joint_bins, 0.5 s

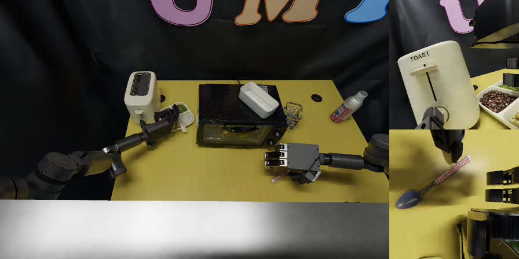R joints -89 59 -109 67 120 -71 49, 337 -355 71, 2 -1 -100, -65 -76 -1, 57, tips -59 -59 142, -74 -124 140, -49 -141 138, -6 -90 64. L joints -113 -96 -143 4 -66 -57 76, 596 200 81, 82 55 -15, 57 -80 17, 128, tips -61 47 147, -94 190 127, -73 218 120, -11 105 32. Torso joints 124. Base. Camera 61 0 805, 53 1 -85, 1 -100 0

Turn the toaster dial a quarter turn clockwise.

128 128 128 128 128 128 128 124 128 128 128 128 128 128 128 128 128 128 128 128 149 111 147 188 129 112 94 253 128 128 128 128 128 128 128 128 128 128 128 128 128 128 128 128
